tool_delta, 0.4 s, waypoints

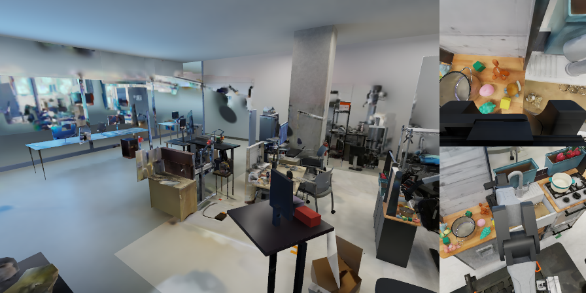R 2181 1219 2214, -47 87 12, 46 13 88, 50. Camera 1475, 0 25 97, 100 0 0

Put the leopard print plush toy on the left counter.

R446609540507496500500
